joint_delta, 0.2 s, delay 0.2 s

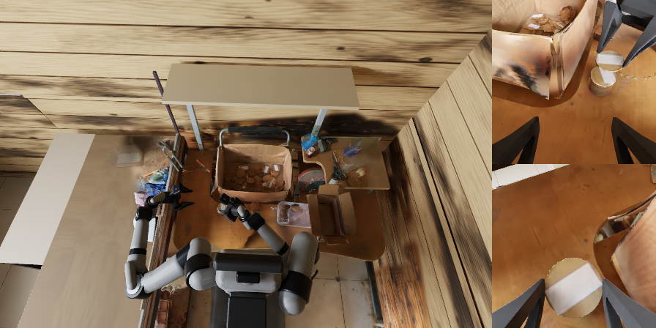R joints 11 21 -50 -135 -21 59 -28, 330 135 145, 33 70 -63, 90 -43 -1, 48. L joints 38 65 44 -119 38 2 -80, 356 294 200, 23 -84 -50, -96 -27 0, 62. Camera -96 -1 1373, 48 3 -88, 4 -100 -1

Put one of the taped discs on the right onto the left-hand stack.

R513505509528506452517496 L500500500500500500500501
